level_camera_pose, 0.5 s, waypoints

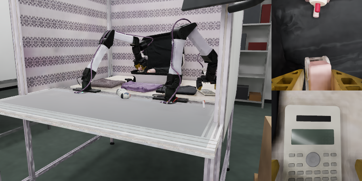R 473 280 1437, 6 85 52, 100 -7 0, 93. L 46 191 1838, 24 94 24, 83 -7 -56, 30. Camera 312, 0 20 98, 100 0 0
R618570609506585552600493500093 L511548710524594524583493444030

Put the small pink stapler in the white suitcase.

L516562709523596513580489441025
